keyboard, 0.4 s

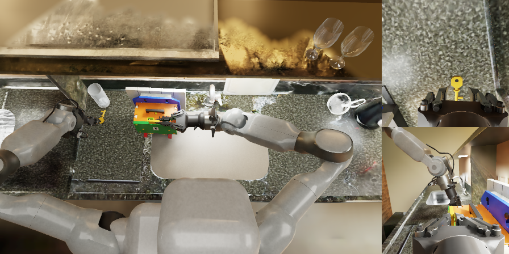R -121 979 368, -99 14 3, 4 4 100, 11. L -436 1151 438, 10 94 32, -96 1 27, 43. Camera 1217, 1 94 33, 100 -1 0

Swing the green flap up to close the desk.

R> s2 i1 z8
